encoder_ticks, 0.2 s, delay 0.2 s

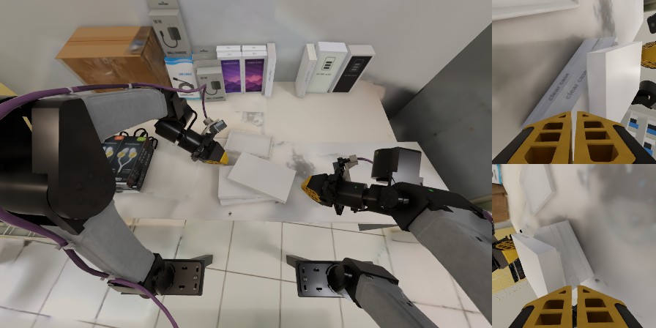R joints -13 64 31 -37 -49 34, 224 -152 98, 38 69 -61, -43 -46 -78, 0. L joints -4 117 81 -73 53 27, 305 78 93, -25 -78 -57, -24 -52 82, 0. Camera 84 3 525, 43 2 -90, 1 -100 -2
1902,2779,2397,1622,1487,2430,0,2003,3374,2966,1217,2647,2358,0

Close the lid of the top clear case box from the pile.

1903,2776,2398,1632,1499,2432,0,2003,3377,2964,1217,2657,2357,0
